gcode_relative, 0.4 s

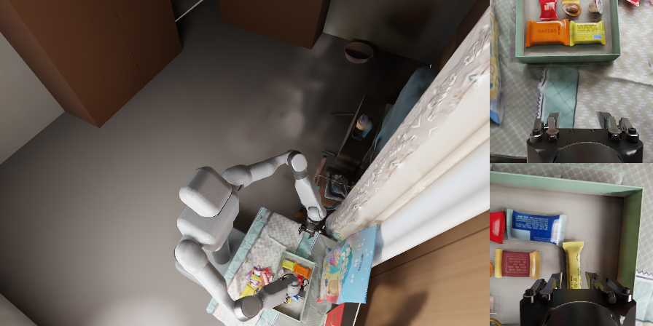R 493 -81 29, 1 -11 -99, 16 -98 11, 36. L 461 301 130, 0 -20 -98, -100 -8 2, 56. Camera 367 -347 1858, -25 47 -84, 88 47 0

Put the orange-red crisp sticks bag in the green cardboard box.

T1 G91 G1 X-0.2 Y0.2 Z7.1 A0.0 B0.0 C0.0 S36.3
T2 G91 G1 X0.0 Y0.0 Z0.0 A0.0 B0.0 C0.0 S56.5
